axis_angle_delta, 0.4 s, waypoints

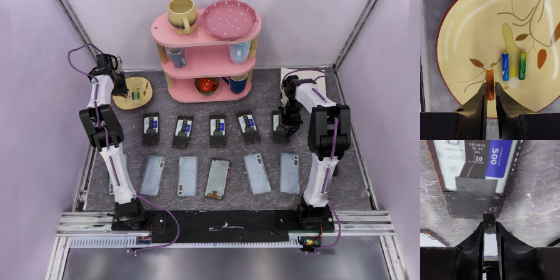R 347 -282 39, -5 -1 -100, 1 -100 1, 13. L 565 435 57, 52 6 -85, 15 -99 3, 9. Camera -166 -2 989, 46 4 -89, 0 -100 -4

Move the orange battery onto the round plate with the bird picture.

right position: 0.4 -0.5 -0.5; rotation: 0.00 -0.41 -0.91 5.9; gripper: 0.0
left position: 1.1 0.0 -1.5; rotation: 0.57 -0.52 0.63 3.5; gripper: 0.0
